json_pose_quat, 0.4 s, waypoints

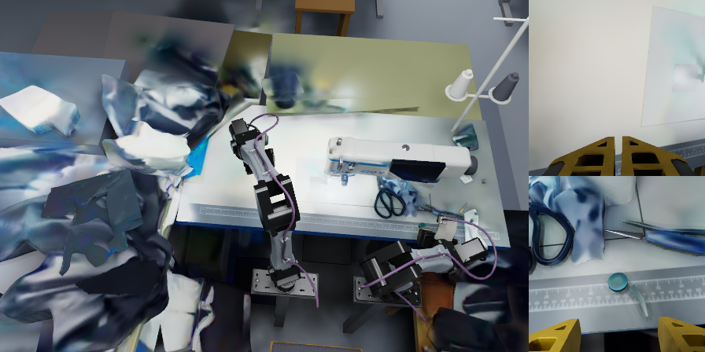R 183 -296 82, 76 -2 -65, -6 -100 -5, 42. L 354 243 133, 26 -35 -90, 9 -92 39, 0. Camera -347 198 1369, 47 4 -88, 8 -100 0
{"right": {"position": [0.183, -0.296, 0.082], "rotation": [0.009, -0.907, 0.039, -0.419], "gripper": 0.042}, "left": {"position": [0.354, 0.243, 0.133], "rotation": [0.191, 0.972, 0.068, 0.120], "gripper": 0.000}}

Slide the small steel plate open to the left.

{"right": {"position": [0.220, -0.309, 0.045], "rotation": [-0.054, -0.863, -0.026, -0.502]}, "left": {"position": [0.369, 0.135, 0.067], "rotation": [0.281, 0.959, -0.020, 0.040]}}
